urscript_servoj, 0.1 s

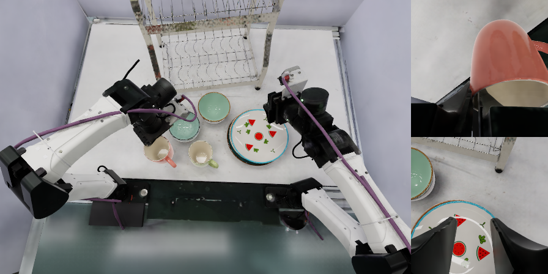R joints 19 52 40 -21 -3 -1, 277 -199 191, 79 33 -52, 38 -92 0, 42. L joints -39 80 68 -77 2 9, 152 182 154, -1 -4 -100, -75 -67 3, 7. Camera -38 -2 827, 30 1 -95, 4 -100 0
servoj([0.3400, 0.8989, 0.7054, -0.3649, -0.0489, -0.0223]) # right
rq_move(137) # right
servoj([-0.6838, 1.3938, 1.1875, -1.3424, 0.0377, 0.1591]) # left
rq_move(234) # left

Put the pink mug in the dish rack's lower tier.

rq_move(139) # right
servoj([-0.6788, 1.3872, 1.2116, -1.3631, 0.0534, 0.1875]) # left
rq_move(255) # left
